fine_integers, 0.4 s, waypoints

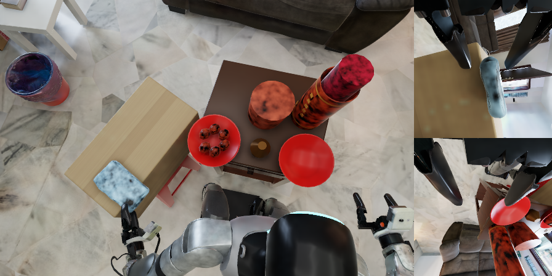R 172 -277 882, 88 18 -43, -19 98 1, 78. L -2 400 727, 83 50 -25, 21 14 97, 63. Camera 55 148 1609, 26 6 -96, 20 -98 -1
17194,-27651,88217,-1917,20132,1286,7769,-197,39989,72736,10232,18276,14050,6318

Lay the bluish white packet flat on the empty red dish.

17204,-27639,88233,-1932,20141,1294,7800,-151,40006,72735,10210,18237,14094,820
